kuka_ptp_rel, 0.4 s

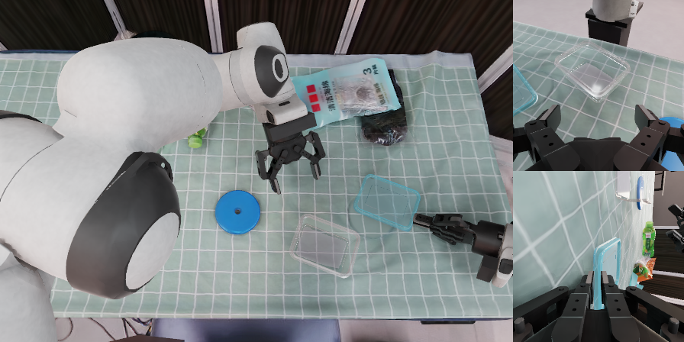R joints -22 37 -22 -127 69 97 57, 406 -387 28, 32 84 -43, 16 40 90, 8. L joints -16 38 -7 -97 -32 97 100, 439 -80 109, -68 -36 -64, -46 89 0, 85. Camera 175 -4 837, 36 2 -93, 10 -99 2

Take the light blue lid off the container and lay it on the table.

R: PTP_REL {A1 -0.08, A2 -0.07, A3 -0.07, A4 -0.16, A5 0.05, A6 0.10, A7 -0.37}
R: GRIP(21.7)
L: PTP_REL {A1 0.02, A2 -0.06, A3 0.01, A4 -0.07, A5 0.00, A6 0.00, A7 0.02}
